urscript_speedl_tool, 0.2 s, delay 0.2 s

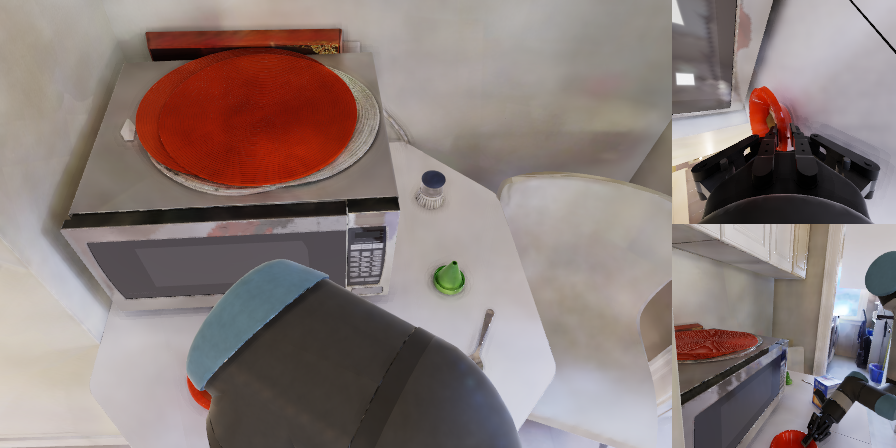R -150 875 316, -68 59 43, 50 81 -31, 17. Camera 912, 0 78 62, 100 1 0

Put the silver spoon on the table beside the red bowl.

speedl(in_tool([-0.002, -0.005, -0.060, 0.00, 0.00, 0.00]), a=5)
rq_move(156)
